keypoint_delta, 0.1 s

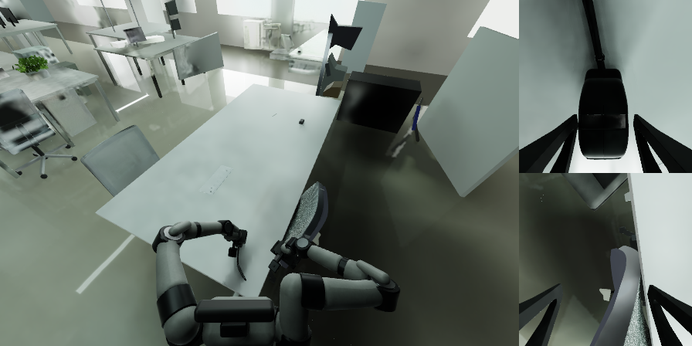R 124 1023 389, 1 100 -3, -76 2 65, 89. L -121 1079 530, 3 96 28, -99 -1 16, 58. Camera 1141, 0 72 70, 100 0 0

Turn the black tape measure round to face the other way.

R501496502498503506498499506 L501510502505500498496499500
